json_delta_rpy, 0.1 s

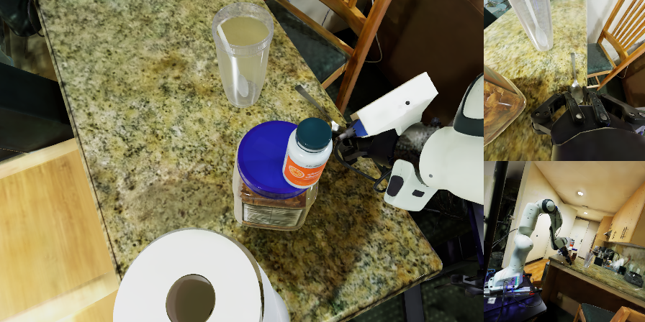R 546 -84 15, 43 -56 -71, -80 -60 0, 33. Camera 710 292 626, 4 -44 -90, -100 -8 0

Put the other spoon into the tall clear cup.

{"arm": {"position": {"x": 2.2, "y": -1.0, "z": 12.8}, "rotation": {"roll": 1.3, "pitch": -1.3, "yaw": -1.8}, "grip": 0.00}}
